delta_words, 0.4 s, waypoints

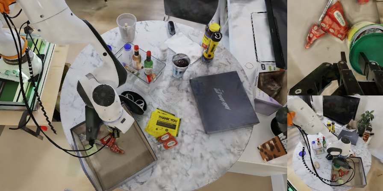R -124 884 280, -1 100 1, -15 -1 99, 28. Camera 974, 0 89 45, 100 0 0

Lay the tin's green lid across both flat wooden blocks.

R right 2 down 16 near 1 tipnear 1 tipright 1 close 1
